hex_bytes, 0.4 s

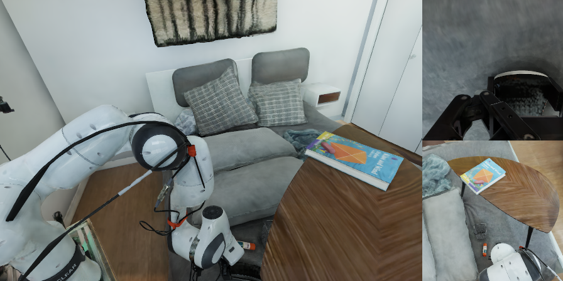R 17 881 437, 14 99 -4, 8 2 100, 61. Camera 404, -3 51 86, 100 6 0

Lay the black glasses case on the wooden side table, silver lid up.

7E27FA7268578147F0C53
